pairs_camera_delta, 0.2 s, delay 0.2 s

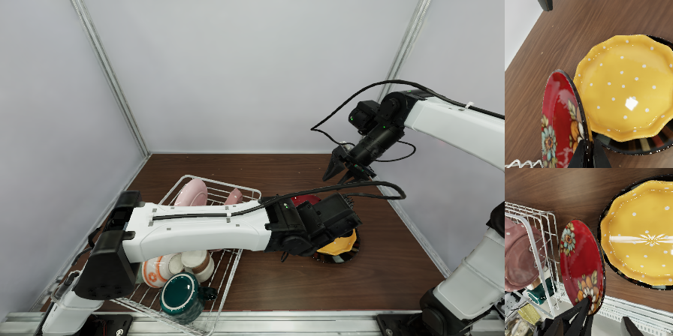R 227 38 519, -52 70 49, 84 52 15, 43. L 162 140 499, 39 7 92, 51 81 -28, 5. Camera 582, 0 -77 -63

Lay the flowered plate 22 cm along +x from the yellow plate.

R: position x=+5 y=+1 z=+0 rotation rx=-0.7 ry=+1.8 rz=-1.7 grip=+1 | L: position x=+0 y=-17 z=+6 rotation rx=+4.4 ry=-1.8 rz=-2.5 grip=-5
